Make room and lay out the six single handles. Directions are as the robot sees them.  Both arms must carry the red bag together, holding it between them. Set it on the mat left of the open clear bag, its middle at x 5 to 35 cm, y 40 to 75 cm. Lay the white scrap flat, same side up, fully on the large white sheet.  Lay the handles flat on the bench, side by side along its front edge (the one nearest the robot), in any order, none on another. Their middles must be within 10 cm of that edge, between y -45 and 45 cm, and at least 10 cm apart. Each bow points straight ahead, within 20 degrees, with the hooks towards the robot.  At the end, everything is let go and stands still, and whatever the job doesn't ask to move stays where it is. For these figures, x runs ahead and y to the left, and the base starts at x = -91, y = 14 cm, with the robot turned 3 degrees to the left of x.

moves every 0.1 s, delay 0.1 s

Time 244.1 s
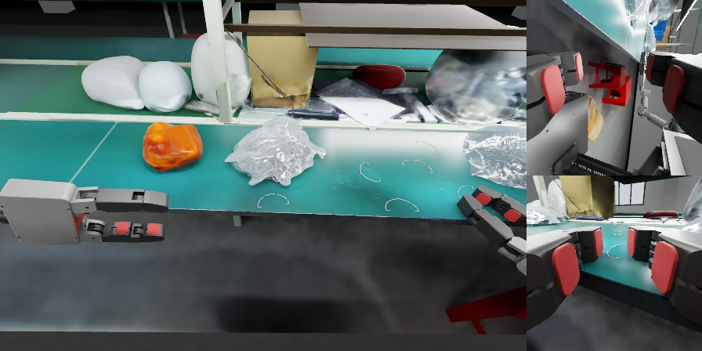C546 R647638362455503589589501545045e645621223 L434631340593533519533406501106e339604252 E500546

hold
R500501500500500500505
hold
R500501500500500500511
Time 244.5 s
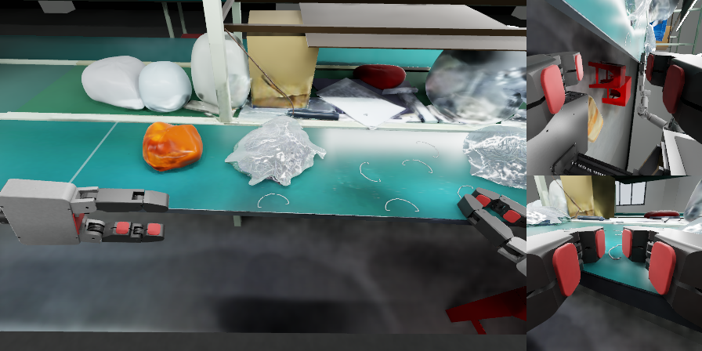C546 R647638363456502590590501544049e645621223 L434631340593533519533406501106e339604252 E500546

hold
R499500500500500500506
hold
hold
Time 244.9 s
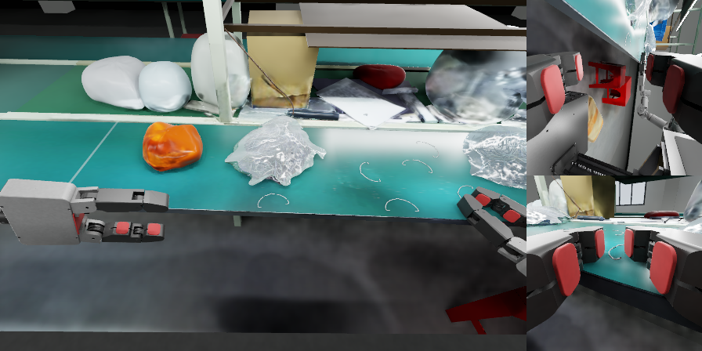C546 R647638363456503590590501544048e644621223 L434631340593533519533406501106e339604252 E500546

hold
hold
R500500500500500500508
hold
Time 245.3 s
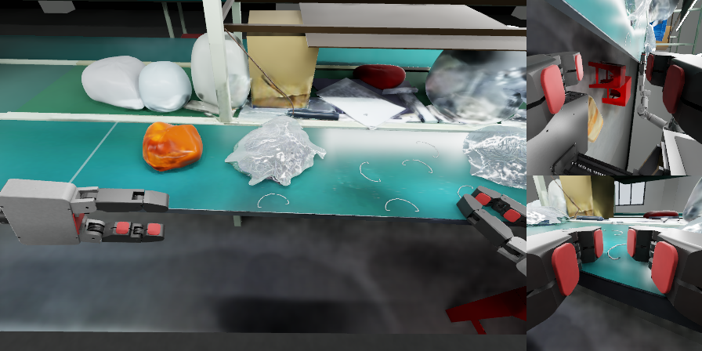C546 R647638362455503589589501545037e644621222 L434631340593533519533406501106e339604252 E500546

R499500499500500500510
R500499500
R500498500500500500506
hold
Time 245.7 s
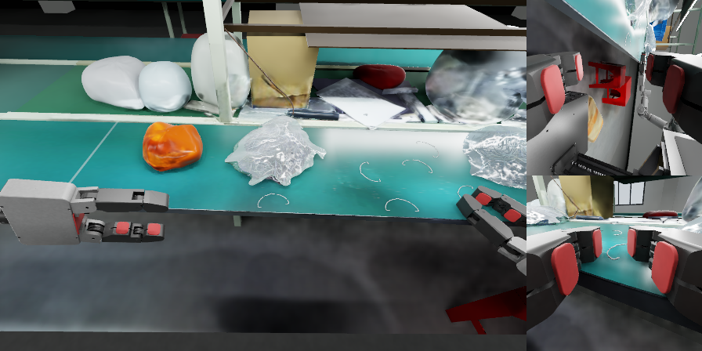C546 R647638362456503590590501544048e644621222 L434631340593533519533406501106e339604252 E500546

hold
R500500500500500500517
hold
R500501500500500500508
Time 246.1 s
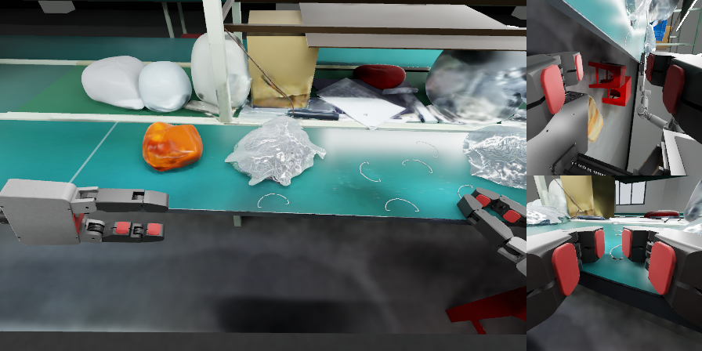C546 R647638362456503590590501544050e644621222 L434631340593533519533406501106e339604252 E500546

R500501500
R500503500
R500500500500500500515
R500500500
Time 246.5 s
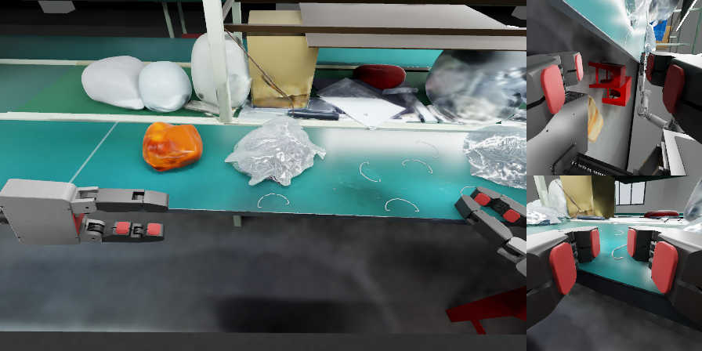C546 R647638362456502590590501544039e644621222 L434631340593533519533406501106e339604252 E500546

R501499499499500499514
R501497500500500499507
hold
R500500500500500500511
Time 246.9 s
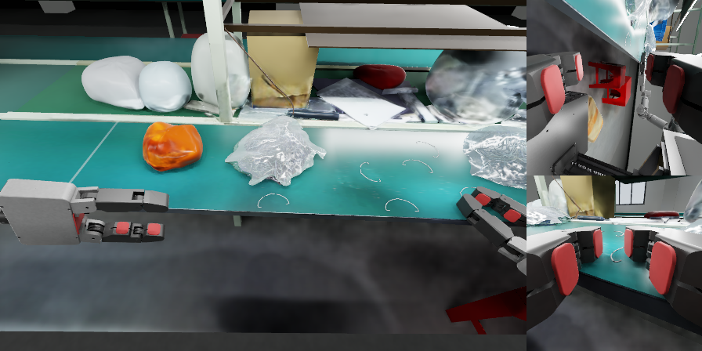C546 R646638362456503590590501544057e644621221 L434631340593533519533406501106e339604252 E500546

hold
R500501500500500501517
R500503500
R500503500500500500507
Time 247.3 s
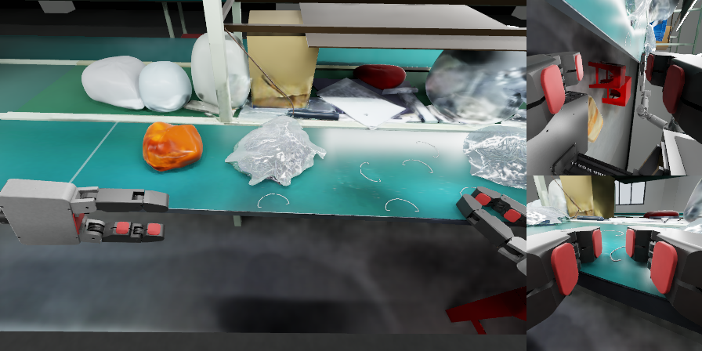C546 R647638362456503590590501544043e644621222 L434631340593533519533406501106e339604252 E500546

R500503500500500500511
R499503500
R499503500500500500514
R500503500500500500495
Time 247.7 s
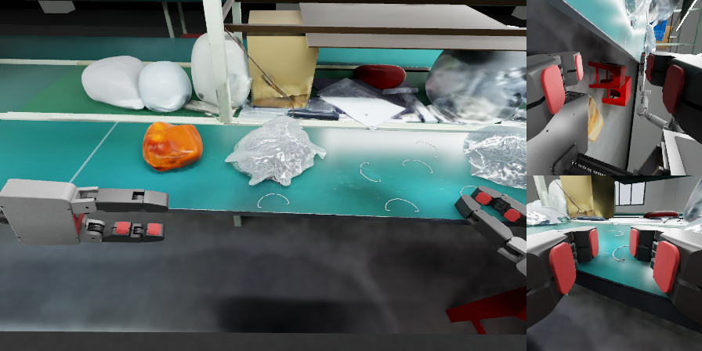C546 R647638362456503590590501544045e644621222 L434631340593533519533406501106e339604252 E500546

R500503500500500500508
R500503500500500499506
hold
R500501500500500500513
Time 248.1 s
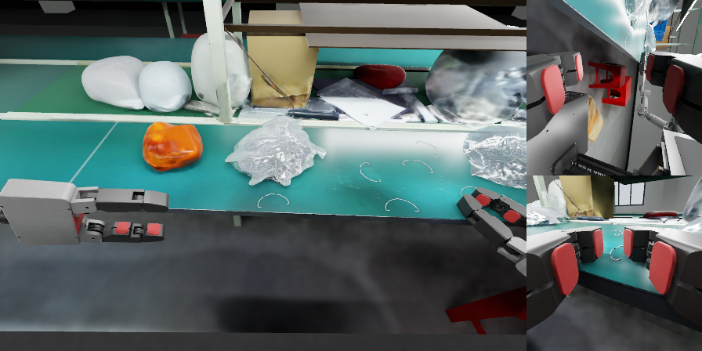C546 R647638363456502590590501544053e644621222 L434631340593533519533406501106e339604252 E500546

hold
R500502500500500500511
hold
R500501500500500500506
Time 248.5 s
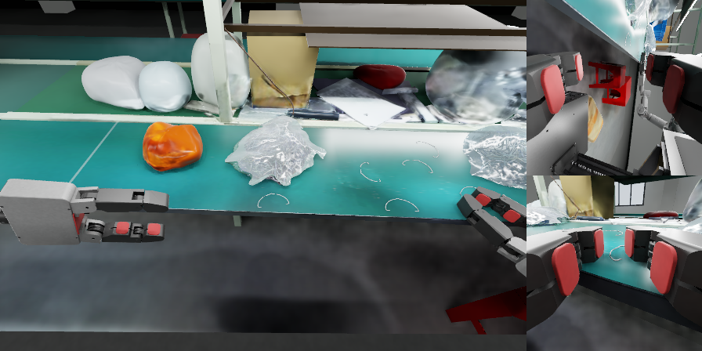C546 R648638363456502590590501544052e644621222 L434631340593533519533406501106e339604252 E500546

hold
hold
hold
hold
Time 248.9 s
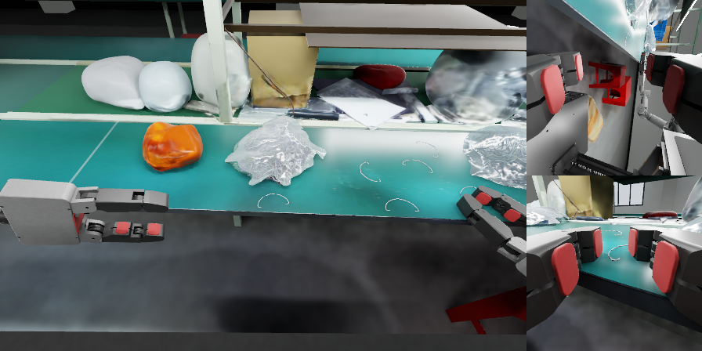C546 R647638363456502590590501544046e644621222 L434631340593533519533406501106e339604252 E500546

R499501500500500500505
hold
hold
R500500500500500499507
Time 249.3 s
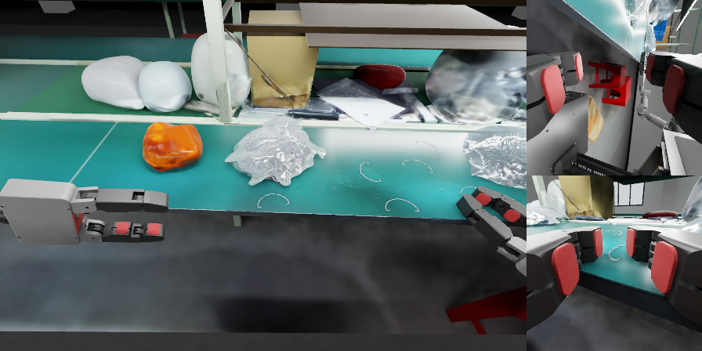C546 R647638363456502590590501544052e644622222 L434631340593533519533406501106e339604252 E500546

hold
hold
hold
hold
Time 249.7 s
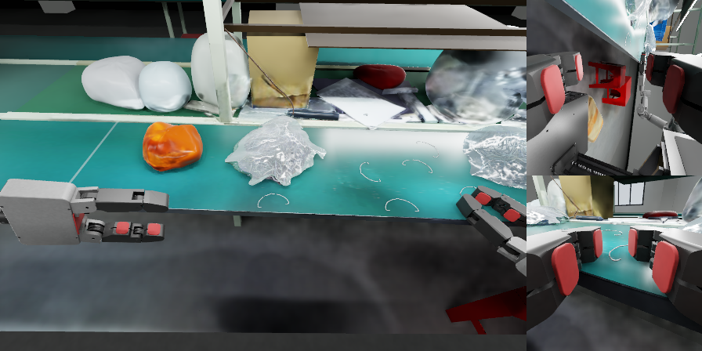C546 R647638363456502590590501544045e644621222 L434631340593533519533406501106e339604252 E500546

R500501500500500500507
hold
hold
hold
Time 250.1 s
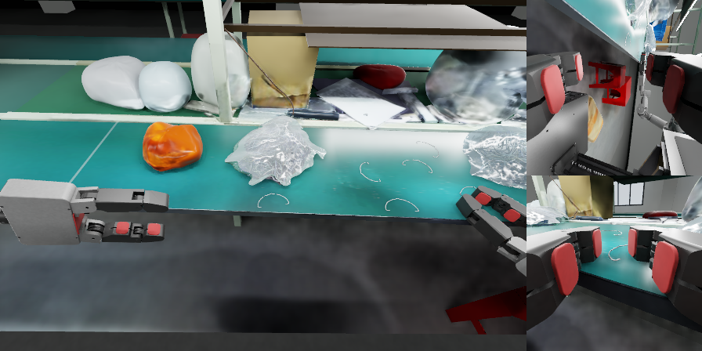C546 R647638363456502590590501544050e644622222 L434631340593533519533406501106e339604252 E500546

hold
R500501500500500500509
hold
R500501500500500500508
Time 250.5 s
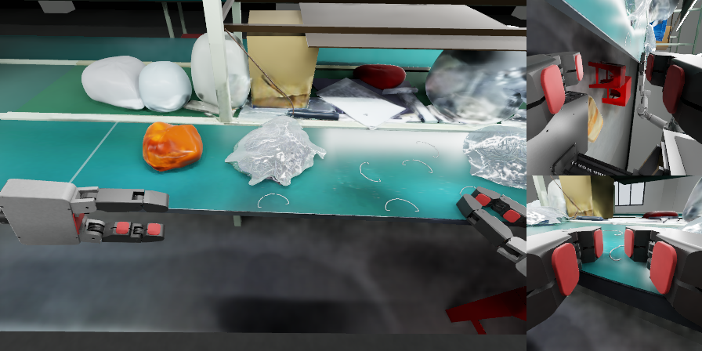C546 R647638363456502590590501544053e644622222 L434631340593533519533406501106e339604252 E500546

hold
R500500500500500500505
R500501500500500500460
R500502499500500500460
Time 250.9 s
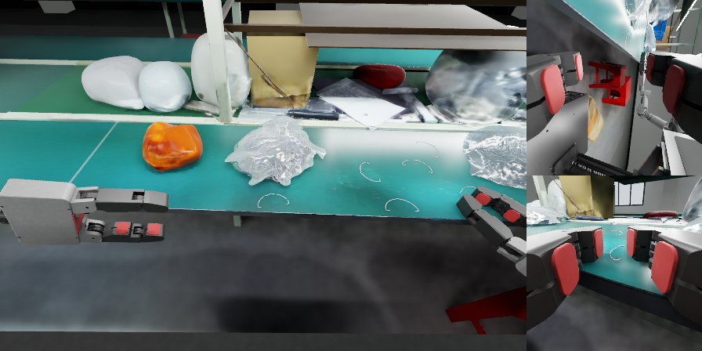C546 R647638362456502590590501544011e644622222 L434631340593533519533406501106e339604252 E500546

R500501500500500500496
hold
hold
hold
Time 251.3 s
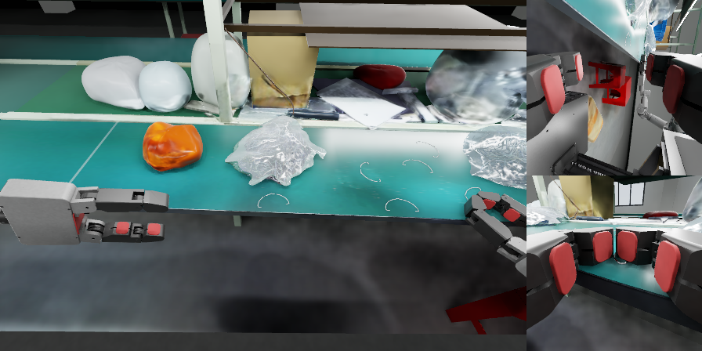C546 R647638363456502590590501544002e644622222 L434631340593533519533406501106e339604252 E500546

hold
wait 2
R500500500
R500499500
R500499500
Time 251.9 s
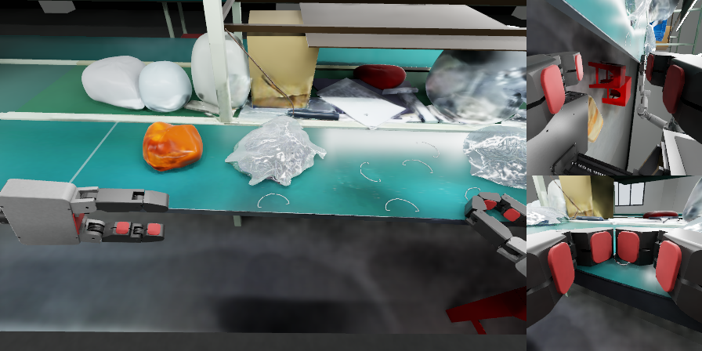C546 R647638363456502590590501544002e644622222 L434631340593533519533406501106e339604252 E500546

R500498500
R500500499
R500502500
R500502500
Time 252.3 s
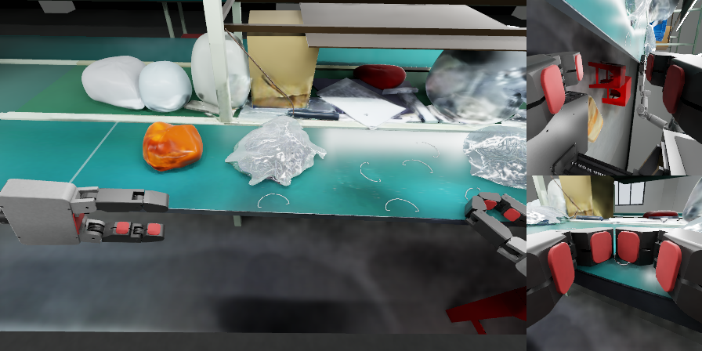C546 R647638362456502590590501544002e644621222 L434631340593533519533406501106e339604252 E500546

R500503500
R500502500
hold
R500498500
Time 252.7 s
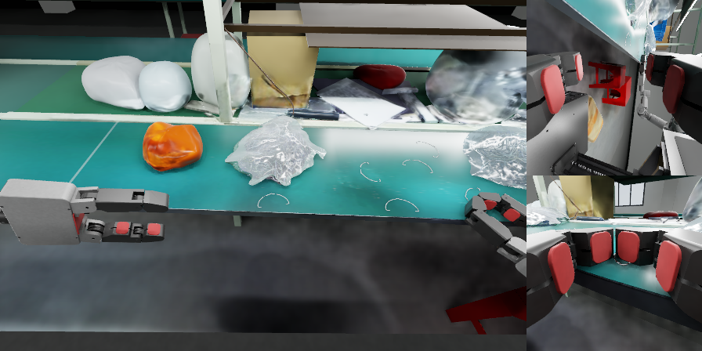C546 R647638362456502590590501544002e644621222 L434631340593533519533406501106e339604252 E500546

R500494500
R500490498
R500487496
R500486494
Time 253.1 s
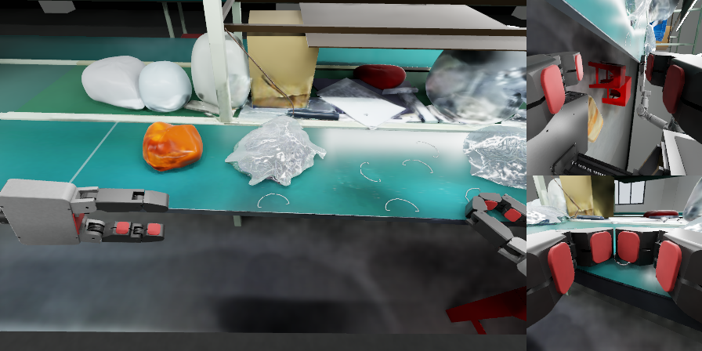C546 R647637361456504590590501544002e644621220 L434631340593533519533406501106e339604252 E500546

R501487493
R501492496
R501497499
hold
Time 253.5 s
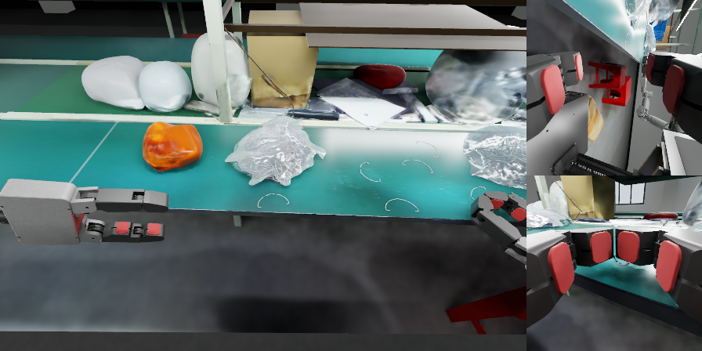C546 R647634360456504590590501544002e643621217 L434631340593533519533406501106e339604252 E500546

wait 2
R495486500500503501499
R491475501501505500499
R482461502502511501499
R476449503502517502499
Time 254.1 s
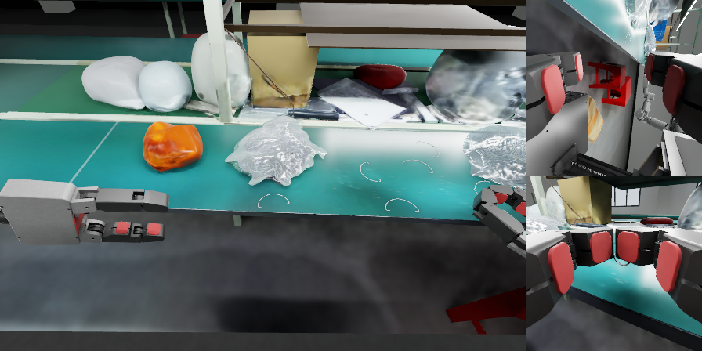C546 R644623361464502593593500536002e636620207 L434631340593533519533406501106e339604252 E500546

R470459502501523502499
R471474502500528502499
R476494500501531502499
R490494499500521500499e445477479
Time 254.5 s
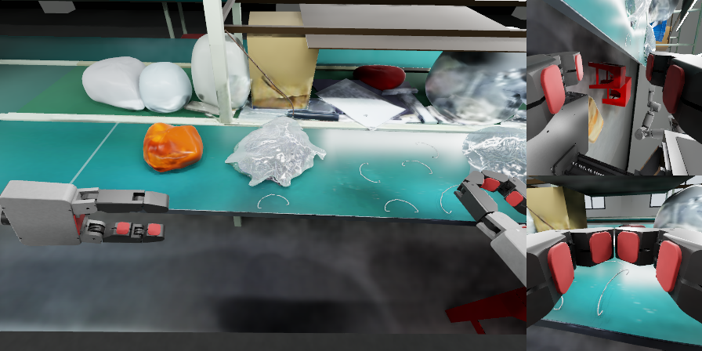C546 R633614362498502600600502502002e610617190 L434632340592533519533406501106e340604252 E500546

R487498500499524500499e384494509
R485511501500523499499e376490519 L500503500e503497502
R485510502501517500499e407491517 L500507500e503501502
R492502501500505501499 L500506500
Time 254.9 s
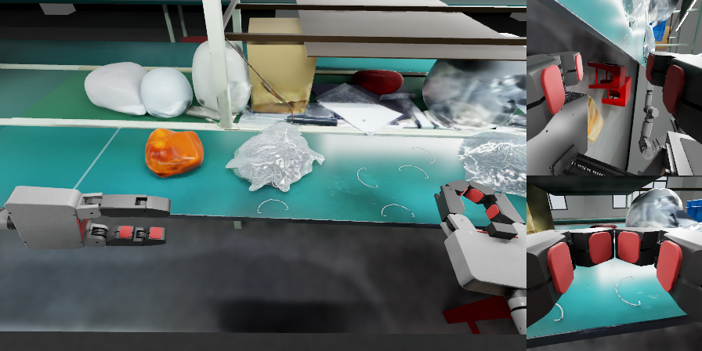C546 R626627362520503598598503480001e582618189 L434638338592533520533406501106e341607250 E500546

R502498499 L500505500
L500503500
hold
hold
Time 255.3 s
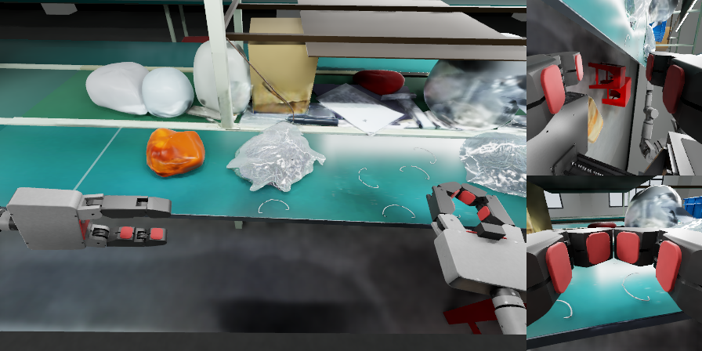C546 R628625361522503598598502478001e577617190 L434639339592533520533406501106e341607250 E500546

hold
hold
hold
hold
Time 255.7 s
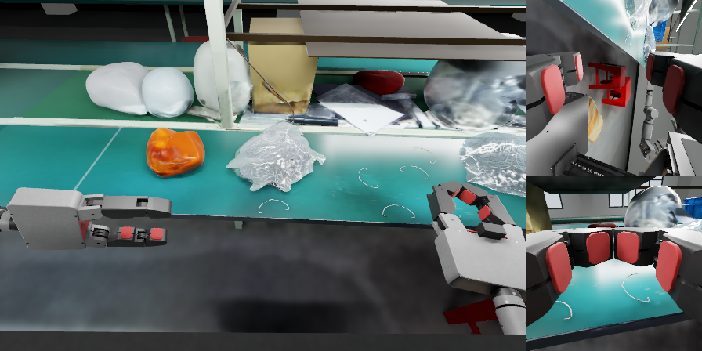C546 R628624361522502598598503478001e577617190 L434639338592533520533406501106e341607250 E500546

hold
hold
hold
hold
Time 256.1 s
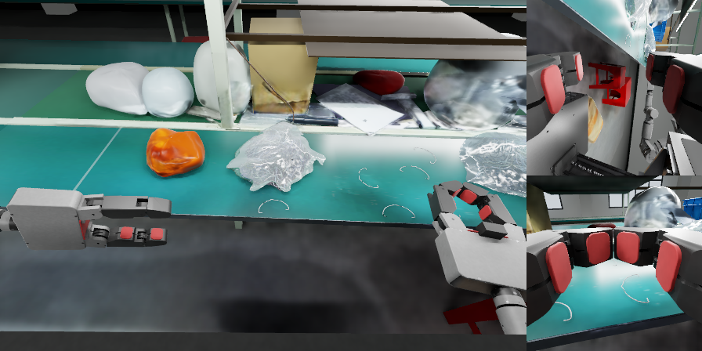C546 R628624361522502598598503478001e577617190 L434639338592533520533406501106e341607250 E500546

R500498500e500500500
R498494501501500500499e502500500
R497490502503499499499e504501499
R496484503504499498499e508501499
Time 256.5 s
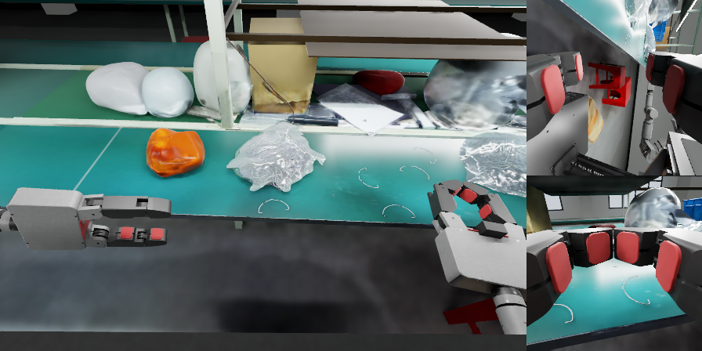C546 R627622362521500598598503479001e577617190 L434639338592533520533406501106e341607250 E500546

R496480503505499499499e507501499
R496478503506499499499e509502499
R496477502506500499499e512502498
R497477501506500499499e514502498
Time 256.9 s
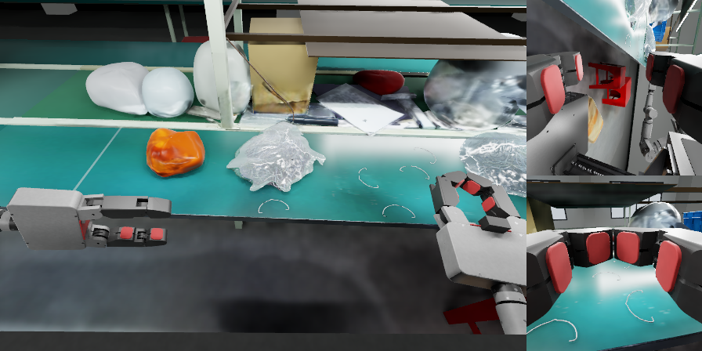C546 R626615363521493598598502479001e581618189 L434639338592533520533406501106e342607250 E500546

R499479501506500501499e518502497
R502481500506502500499e518502498
R503486499504503500499e516502498
R504491499503502501499e516501498
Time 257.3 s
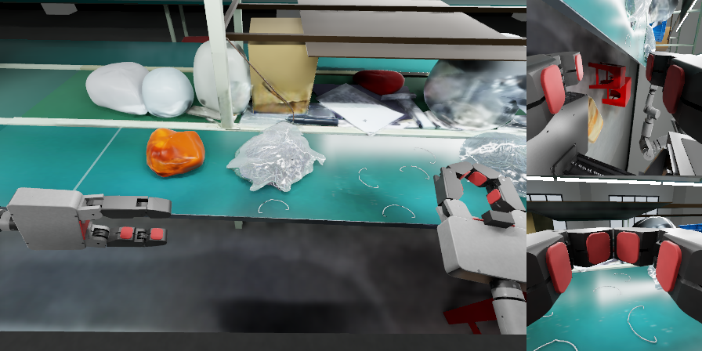C546 R627606363523485596597503477001e587619188 L434639338592533520533406501106e342607250 E500546

R505497499501502502499e517501499
R505502499499503501499e517501499
R504510500498503502499e517501499
R503515500497502502499e516501500
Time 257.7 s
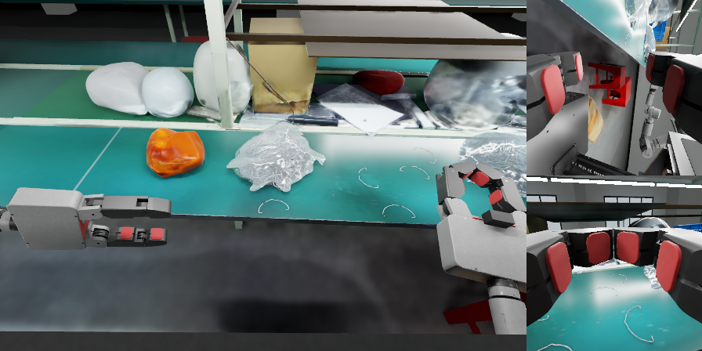C546 R628608363527486595596505473001e594620188 L434639338592533520533406501106e342607250 E500546

R501520500495502502499e516500499
R498524500493501502499e515500500
R496526500492501501499e514499500
R494526500493500501499e512499500
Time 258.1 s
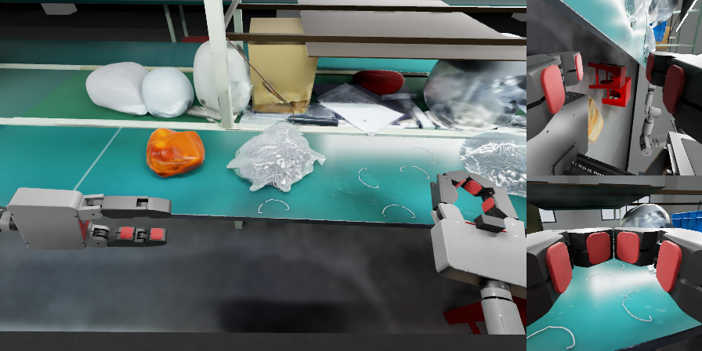C546 R628619362529496596596503471001e600620188 L434639338592533520533406501106e342607250 E500546

R493525499493499501499e511499500
R493523499493499501499e510499500
R493520499494499501499e508499501
R495514499496499501499e505499500
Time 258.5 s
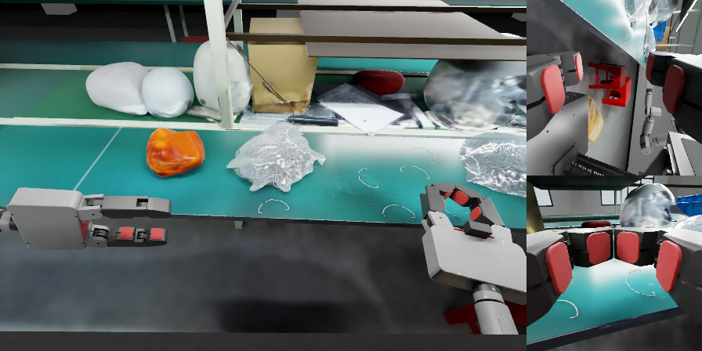C546 R625629362528506596596502472001e604620188 L434639338592533520533406501106e342607250 E500546

R497507499e503499500
Re501500501
hold
hold
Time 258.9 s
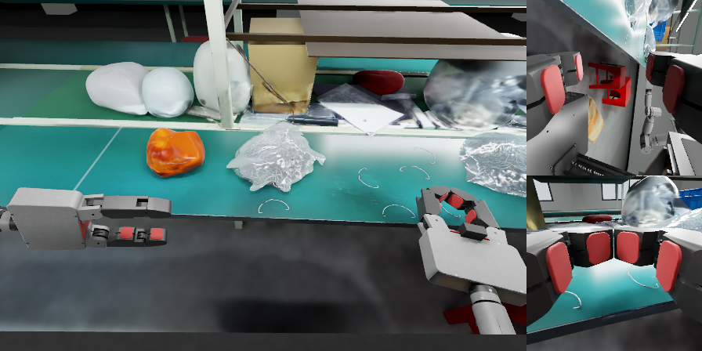C546 R624630362527508596596502472001e605620188 L434639338592533520533406501106e342607250 E500546

hold
hold
hold
R502501500500496499540
R503503499500492499540
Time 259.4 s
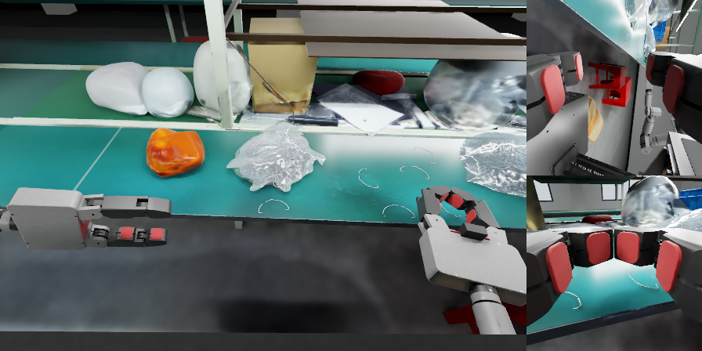C546 R624630362525507597597501475003e609618186 L434639338592533520533406501106e342607250 E500546

R506505498501485500540
R508507497501481500540
R508508496500479499540
R507509496500479499533
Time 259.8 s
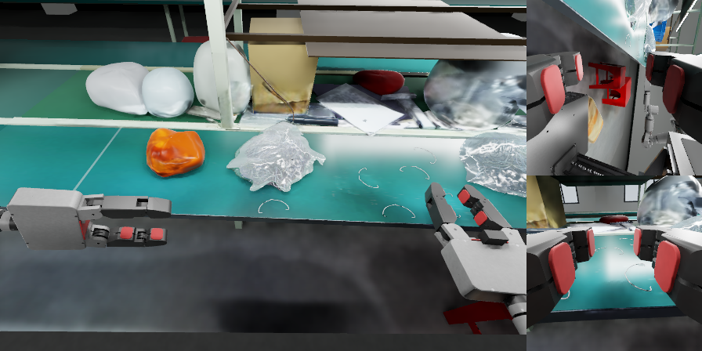C546 R628633361501506600600502499079e622615185 L434639338592533520533406501106e342607250 E500546

R510510496500479499536
R512510496499479500511
R512510499499481500500
R510513501500483499500
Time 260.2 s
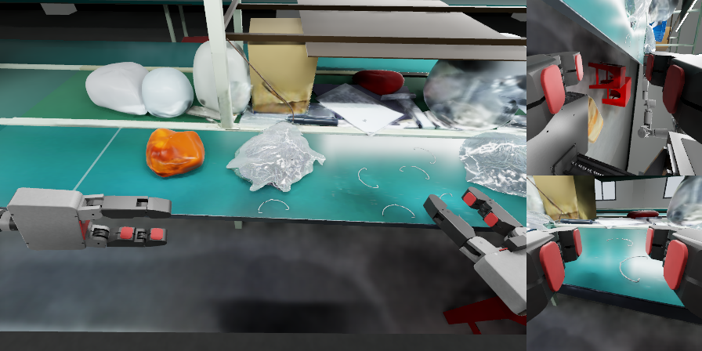C546 R633639359473508596596502527106e630618193 L434639338592533520533406501106e342607250 E500546

R504512503502491500500
R501507506503498501500
R499503504
R499499501
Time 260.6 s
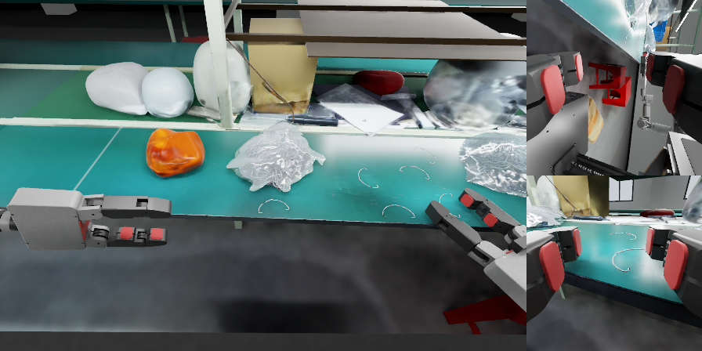C546 R633643361465505593594501535106e636621203 L434639338592533520533406501106e342607250 E500546

hold
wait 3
R500501500500500500495
R500503500500500500495
R500505500500499500492
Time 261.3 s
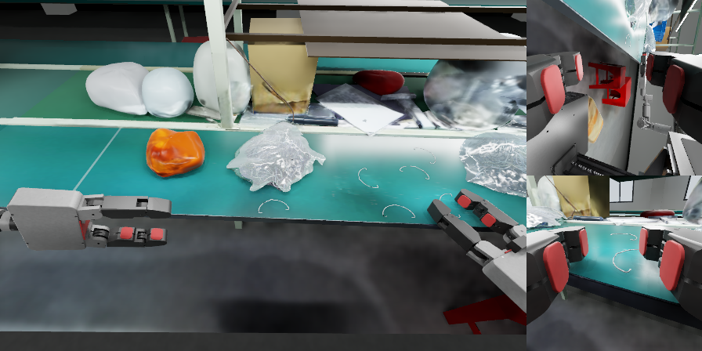C546 R633643361465505593594501535106e636621203 L434639338592533520533406501106e342607250 E500546

R500506501500499500492
R500505501500500500492
R500504500500500500492
R500503500500500500510
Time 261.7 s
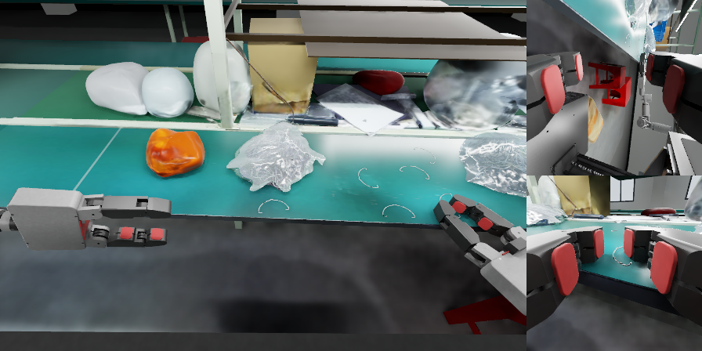C546 R633646361464505593593501536083e636622205 L434639338592533520533406501106e342607250 E500546

R500503500500500500492
R500503500500500500511
R500502500500500500492
hold
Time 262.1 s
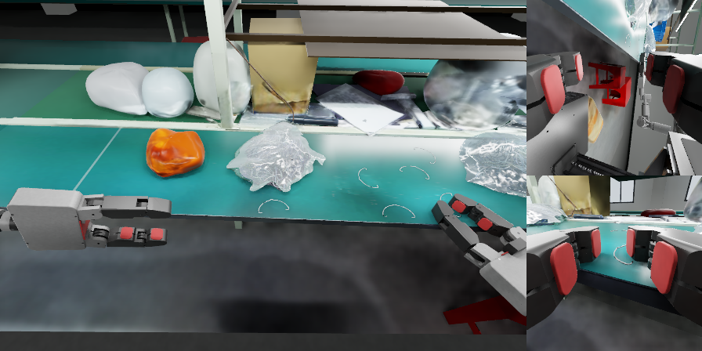C546 R634645361464504593593501536051e635622205 L434639338592533520533406501106e342607250 E500546

hold
R500500500500500500492
hold
R500499500500500500516
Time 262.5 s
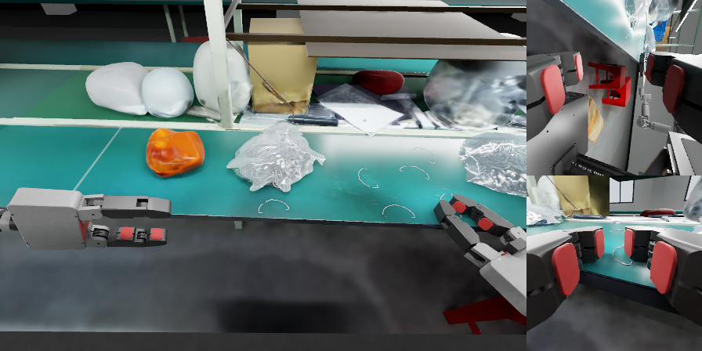C546 R633646361464504593593501536055e635622205 L434639338592533520533406501106e342607250 E500546

hold
R500501500500500500523
hold
R500500500500500500511
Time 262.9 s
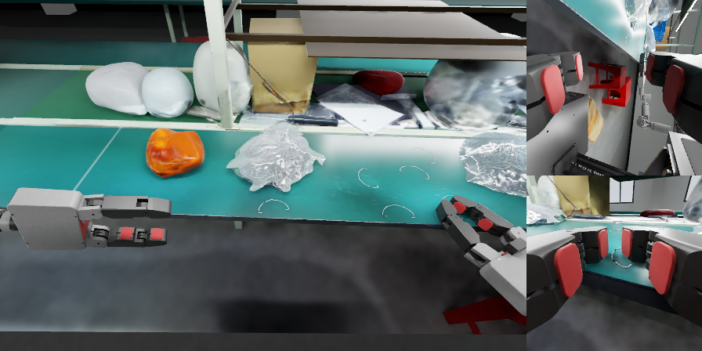C546 R634646361464504593593501536051e635622205 L434639338592533520533406501106e342607250 E500546

hold
R499500500500500500508
hold
hold
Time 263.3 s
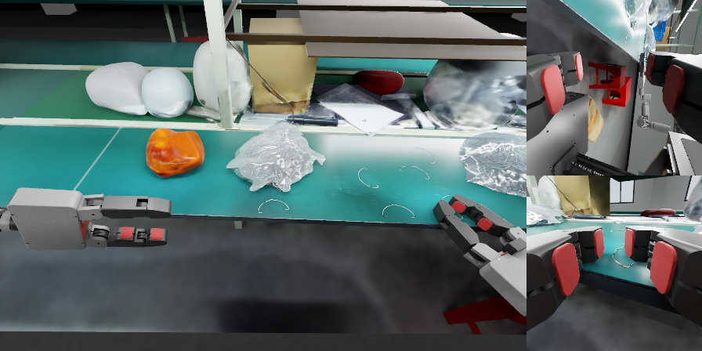C546 R633646361464504593593501536051e635622205 L434639338592533520533406501106e342607250 E500546

hold
hold
R500499500500500500510
hold
